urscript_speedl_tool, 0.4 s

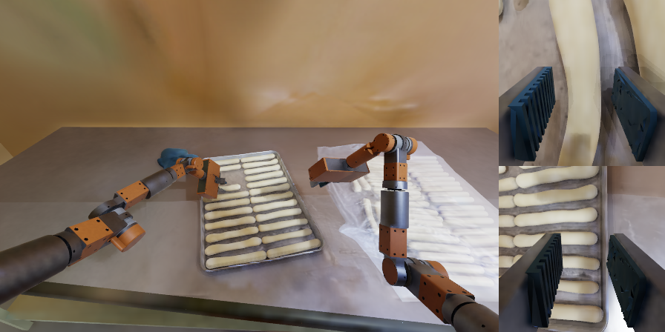R 249 521 544, -28 87 41, 96 22 19, 28. L -132 700 712, 42 81 41, -4 47 -88, 36. Base. Camera 744, 0 63 78, 100 0 0

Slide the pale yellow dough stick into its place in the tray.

speedl(in_tool([0.000, 0.000, 0.000, 0.00, 0.00, 0.00]), a=5) # right
rq_move(176) # right
speedl(in_tool([-0.011, 0.002, 0.014, 0.00, 0.00, 0.00]), a=5) # left
rq_move(152) # left
set_base([0.000, 0.000, 0.000])
